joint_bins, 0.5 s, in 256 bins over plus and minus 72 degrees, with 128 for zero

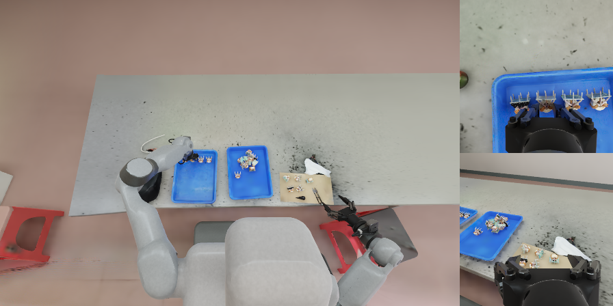R joints 84 -75 -85 115 4 -29 -79, 294 -455 236, 76 30 -57, 36 -93 -1, 89. L joints -22 -62 101 -58 -134 37 -19, 588 246 20, 17 -2 -98, -9 -100 0, 27. Camera 58 30 1336, 40 -1 -92, -1 -100 0

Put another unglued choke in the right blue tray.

128 128 128 128 128 128 128 255 116 130 136 118 120 128 126 0
